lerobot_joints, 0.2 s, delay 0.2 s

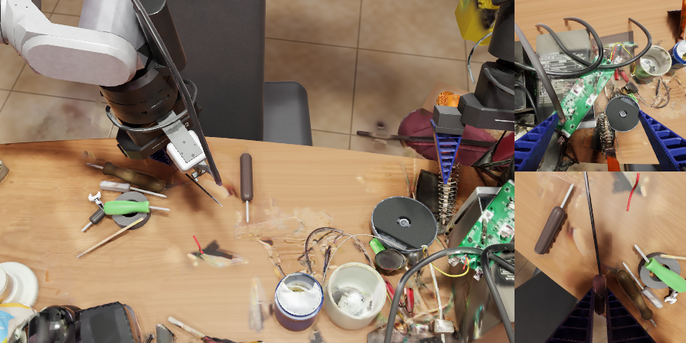R joints -56 -44 83 -115 -52 70 -38, 212 -82 75, 0 15 -99, 59 -80 -12, 15. L joints 7 29 17 -130 38 86 92, 337 336 197, 53 -8 -84, -15 -99 0, 103. Camera 650 36 753, -52 2 -86, 3 100 0
{"right_j1.pos": -56.4, "right_j2.pos": -43.8, "right_j3.pos": 82.6, "right_j4.pos": -114.8, "right_j5.pos": -52.1, "right_j6.pos": 69.8, "right_j7.pos": -38.0, "right_grip.pos": 15, "left_j1.pos": 6.7, "left_j2.pos": 29.3, "left_j3.pos": 17.2, "left_j4.pos": -130.3, "left_j5.pos": 37.7, "left_j6.pos": 85.8, "left_j7.pos": 92.0, "left_grip.pos": 100}

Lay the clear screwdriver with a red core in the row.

{"right_j1.pos": -55.2, "right_j2.pos": -32.4, "right_j3.pos": 77.7, "right_j4.pos": -107.4, "right_j5.pos": -52.4, "right_j6.pos": 74.5, "right_j7.pos": -27.8, "right_grip.pos": 0, "left_j1.pos": 6.7, "left_j2.pos": 29.3, "left_j3.pos": 17.2, "left_j4.pos": -130.3, "left_j5.pos": 37.7, "left_j6.pos": 85.8, "left_j7.pos": 92.0, "left_grip.pos": 100}
